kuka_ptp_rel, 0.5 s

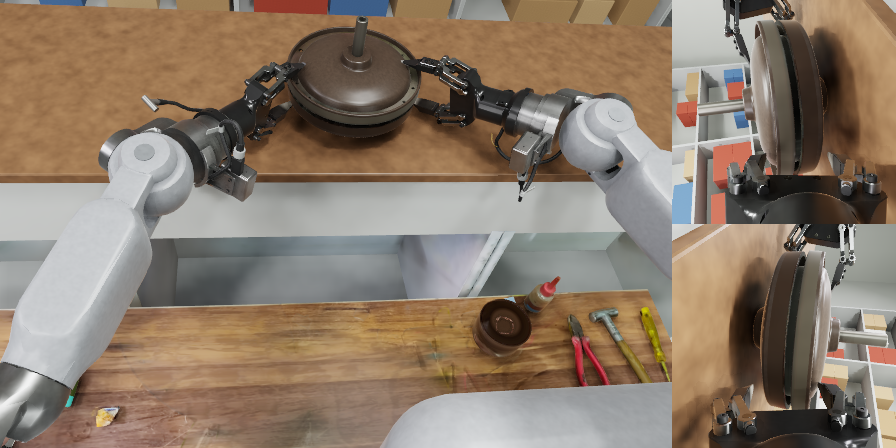R joints -21 53 -10 84 -45 26 -16, 675 -24 417, 61 76 -21, 4 24 97, 71. L joints 36 -43 -3 -94 41 -19 16, 657 156 419, 77 -61 -19, -9 20 -98, 69. Camera -9 203 996, 57 -12 -81, -8 -99 10

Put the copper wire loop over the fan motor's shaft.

R: PTP_REL {A1 0.04, A2 -0.04, A3 0.01, A4 0.06, A5 0.18, A6 0.06, A7 -0.41}
R: GRIP(75.9)
L: PTP_REL {A1 0.08, A2 -0.11, A3 -0.01, A4 0.04, A5 -0.14, A6 0.01, A7 -0.21}
L: GRIP(75.9)
